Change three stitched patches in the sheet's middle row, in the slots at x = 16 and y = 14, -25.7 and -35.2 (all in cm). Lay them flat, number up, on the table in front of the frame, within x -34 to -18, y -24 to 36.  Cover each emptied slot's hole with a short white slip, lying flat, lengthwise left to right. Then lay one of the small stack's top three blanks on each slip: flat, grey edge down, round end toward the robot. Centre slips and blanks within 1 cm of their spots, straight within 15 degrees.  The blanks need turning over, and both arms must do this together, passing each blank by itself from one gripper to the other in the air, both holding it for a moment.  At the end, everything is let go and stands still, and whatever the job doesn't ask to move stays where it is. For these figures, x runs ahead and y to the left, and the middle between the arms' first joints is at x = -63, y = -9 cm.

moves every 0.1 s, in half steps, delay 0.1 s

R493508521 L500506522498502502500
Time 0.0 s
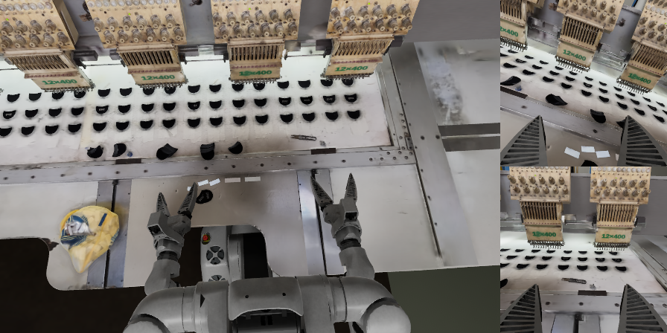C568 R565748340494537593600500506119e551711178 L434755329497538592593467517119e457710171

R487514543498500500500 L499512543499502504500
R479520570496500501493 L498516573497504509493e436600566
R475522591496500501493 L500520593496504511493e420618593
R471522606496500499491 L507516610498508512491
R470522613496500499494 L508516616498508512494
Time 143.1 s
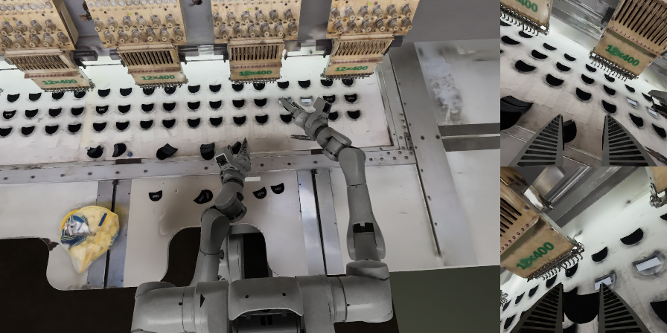C568 R537778432461549578580560502052e572742282 L484774380502555584588460524061e447751238

R552508544505498461500 L491520497492492534500e548496522
R552508544504500461500e500480536 L491522497492494534500e551496524
R552508544504500463500e496480535 L501528496491494532500
R544512541504498463500 L496534501493494530500
R544514541504498463500 L495536507496494525500
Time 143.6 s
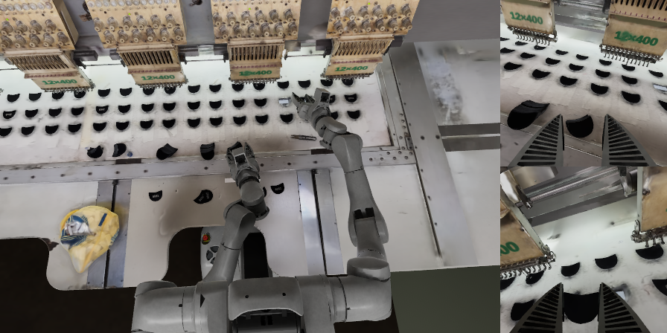C568 R550782442480558579596528504052e573737291 L483780378480558579595490531061e456750245

R546518543505500467500 L494530511498496514500
R544526541505500469500 L496524511
R527534530503500479500 L493510507e507500495
R511534518501500492500 L492500503e509500492
R500528510
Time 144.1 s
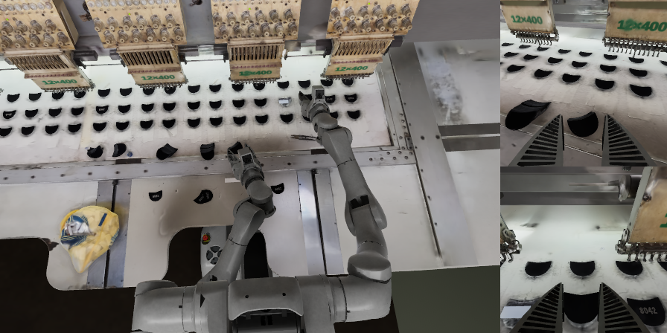C568 R559790450495560580600502505052e571733297 L482786380474557578595499532061e457750248

R497520505 L497502496
R496508503 L498502498
R496502501 L498502498
R496500501500500500514
R496500501
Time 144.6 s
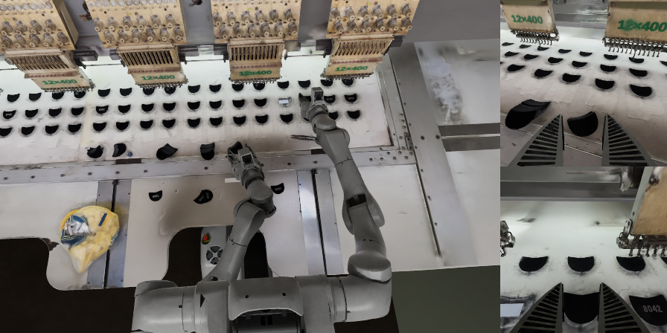C568 R559793451495560580600501505054e570733298 L482786380474557578594498533061e458750248

R496500501500500500496
R500500500500500500494
hold
hold
hold
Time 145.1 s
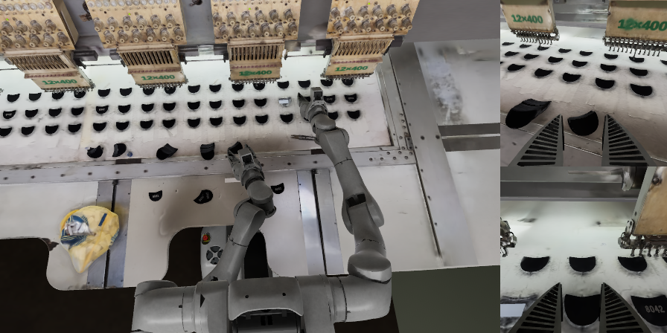C568 R559793451495560580600502505056e569733298 L482786380474557578594499533061e458750248

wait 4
R500492500
R500484500
R503480491500500500507
R504480485500500502507
R504494487
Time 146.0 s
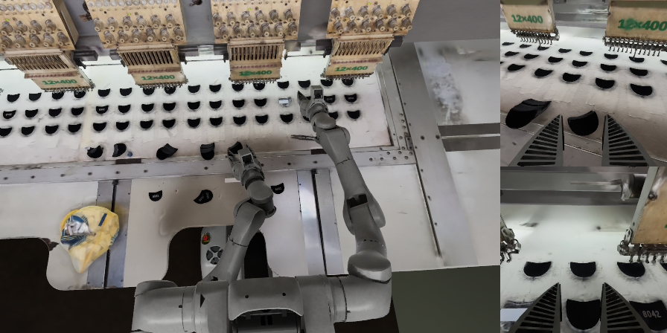C568 R558789451495559581600501505060e571733298 L482786380474557578594499533061e458750248

R504500485498500500508
R503498483498502500508
R503498483
R501500484
R504500485
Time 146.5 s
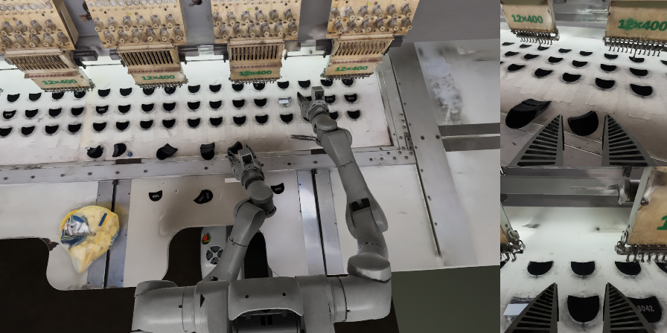C568 R559787448495559581600501505069e573734295 L482786380474557578594499533061e458750248

R504500487
R504500487
R504500487
R503504491
R503506495
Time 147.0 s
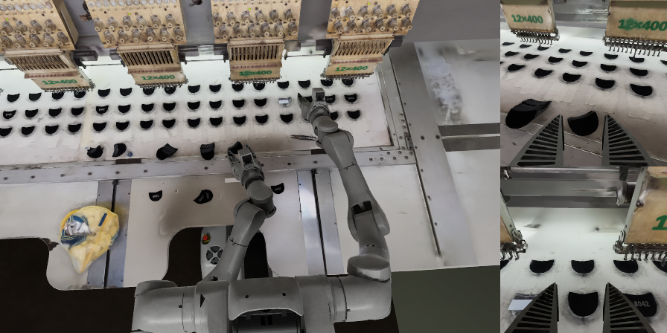C568 R559786446495559581600501505069e574735293 L482786380474557578594499533061e458750248

R501504496
R501504496
R501504496
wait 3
L496504511
L491508520
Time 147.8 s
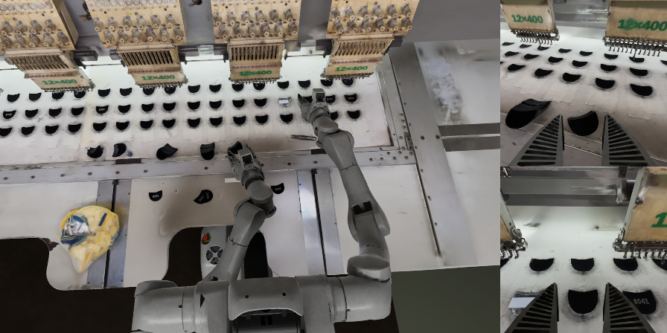C568 R559786445495559580600502505069e574736293 L482786380474557578594499533062e458750248

L495502517
L498504514e512498498
L498510514e515498495
L501514508
L501510504
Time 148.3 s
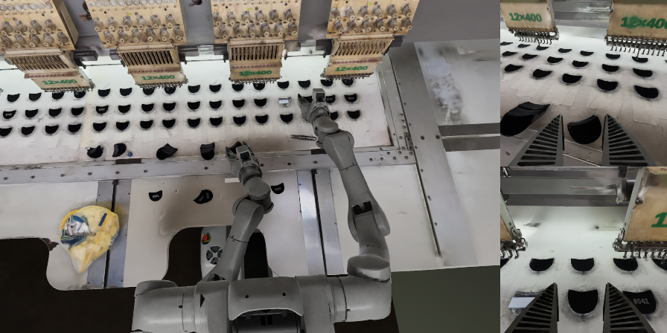C568 R559786445495559580600502505069e574736293 L480789384474557578594499533062e459749249

L500508502
L500508502
L498508502
L498508502
L498508502
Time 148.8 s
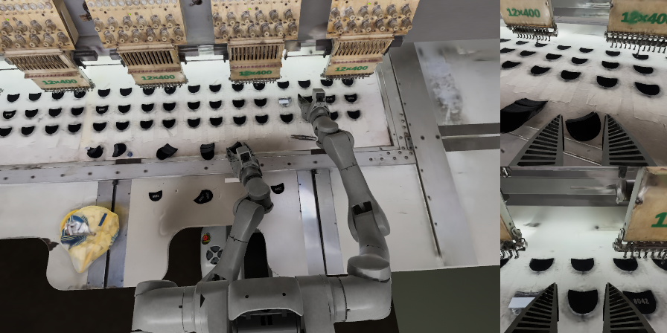C568 R559786445495559580600502505069e574736293 L481791384474557578594498533062e459749249

L498504502
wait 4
L498500502
hold
L500500500502498500495
L500500500502498500495
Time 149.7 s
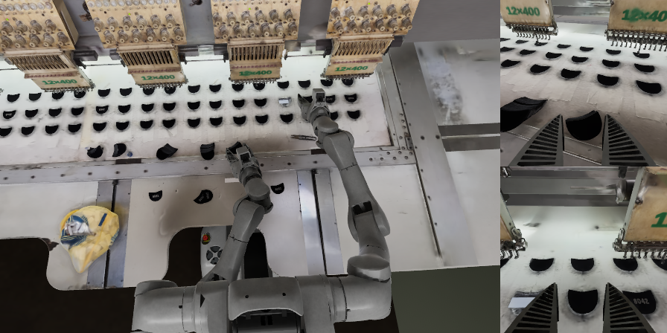C568 R559786445495559580600502505069e574736293 L480792384474557578594499533061e459749249

L502502498500500500495
L502502498500500500495
L502502498500500500495
L502502498500500500495
L500502498500500500495
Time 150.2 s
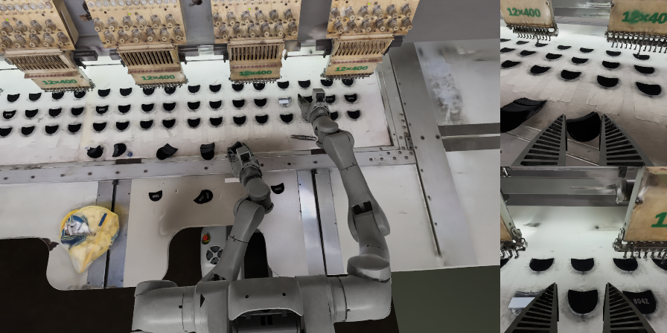C568 R559786445495559580600502505069e574736293 L480792384474556578594498533051e459749249

L500500498500500500495
L500500500500500500495
L500500500500500500495
L500500500500500500495
L500500500500500500495
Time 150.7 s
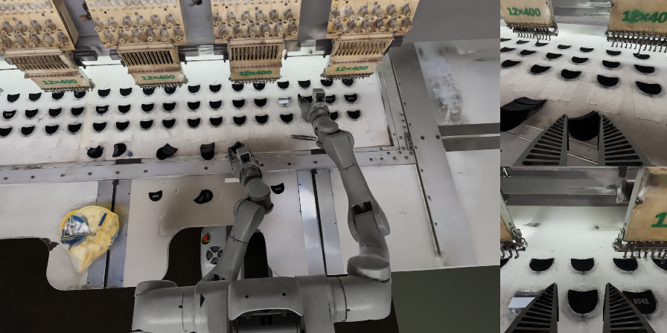C568 R559786445495559580600502505069e574736293 L480792384474556578594498533046e459749249

L500500500500500500508
hold
hold
hold
L500500500500500500514
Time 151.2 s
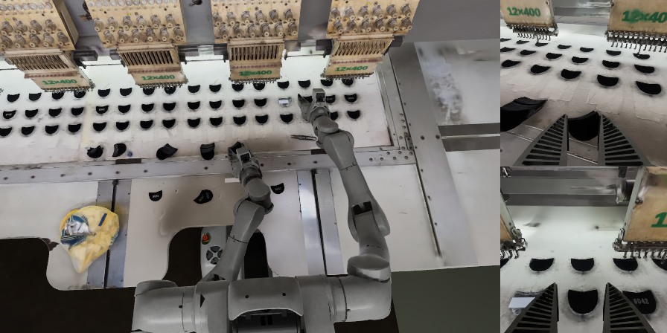C568 R559786445495559580600502505069e574736293 L480792384474556578594498533046e459749249

L500500500500500500508
hold
hold
hold
hold
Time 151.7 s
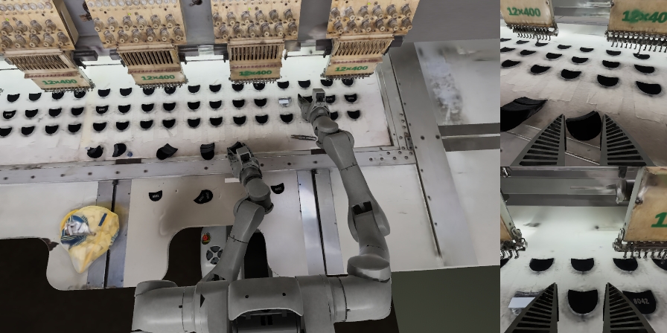C568 R559786445495559580600502505069e574736293 L480792384474556578594498533055e459749249

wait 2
L500502500500500500495
L500502500500500500495
L500502500500500498495
L500500500500500498495
L500500500500500500495
L502502500500500500495
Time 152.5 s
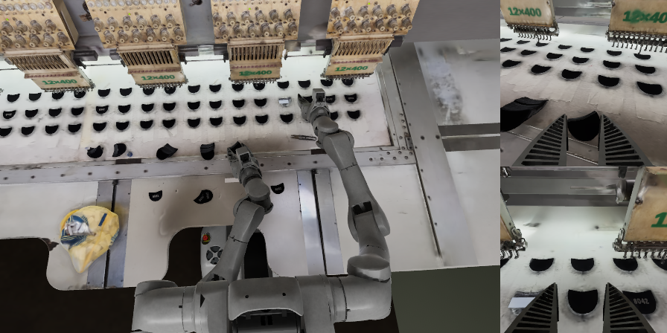C568 R559786445495559580600502505069e574736293 L480792384473556578594498533049e459749249

L502502500500500500495
L502500500500500500508
hold
hold
hold
